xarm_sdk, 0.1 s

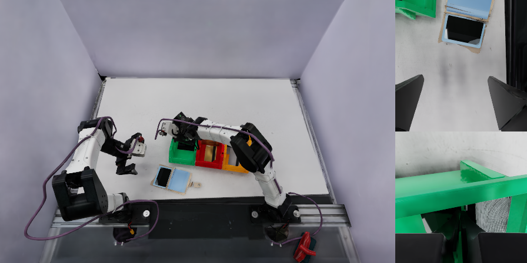R 345 59 21, 33 32 -89, 94 -22 27, 0. L 183 252 137, -3 -68 -74, -100 5 0, 90. Camera -169 17 957, 52 -1 -86, 0 -100 1
right.set_servo_cartesian([345.0, 59.3, 21.5, 163.2, -21.5, 83.3])
right.set_gripper_position(0)
left.set_servo_cartesian([182.5, 252.5, 137.0, 180.0, -42.7, -92.8])
left.set_gripper_position(837)

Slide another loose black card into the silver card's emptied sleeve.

right.set_servo_cartesian([341.0, 58.3, 20.5, 164.2, -21.1, 83.5])
right.set_gripper_position(2)
left.set_servo_cartesian([182.6, 252.6, 136.9, 180.0, -42.6, -92.8])
left.set_gripper_position(834)
